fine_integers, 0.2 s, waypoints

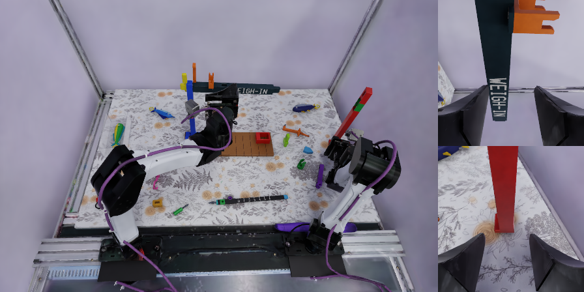R 379 -491 58, 92 -34 -19, -35 -94 0, 53. L 408 -32 325, 100 -1 2, -2 1 100, 54. Camera -199 42 899, 57 -4 -82, -3 -100 2
37874,-49050,5845,22259,-3955,18372,5271,40833,-3215,32529,11923,11921,12114,5350

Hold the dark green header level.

37872,-49052,5845,22278,-3930,18382,5272,42335,-3511,31226,12355,11824,12216,5420
